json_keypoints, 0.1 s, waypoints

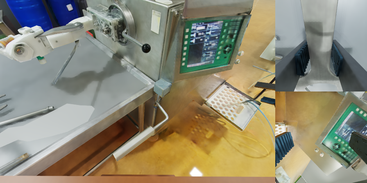R 418 -503 178, 79 37 -48, 15 65 74, 88. L 420 850 25, 5 -10 -99, 90 43 0, 30. Base. Camera 60 -1 567, 68 0 -73, 0 -100 0
{"right": {"points": [323.1, -547.8, 236.6, 410.0, -538.3, 138.3, 426.1, -467.9, 218.6]}, "left": {"points": [414.3, 862.7, 144.4, 442.4, 860.7, 25.2, 397.2, 839.4, 25.3]}, "base": [0.0, 0.0, 0.000]}

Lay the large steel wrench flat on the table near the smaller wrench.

{"right": {"points": [323.3, -547.7, 237.4, 410.4, -538.2, 139.2, 426.4, -467.9, 219.6]}, "left": {"points": [414.3, 862.5, 142.5, 428.8, 854.3, 23.2, 410.7, 845.8, 23.3]}}
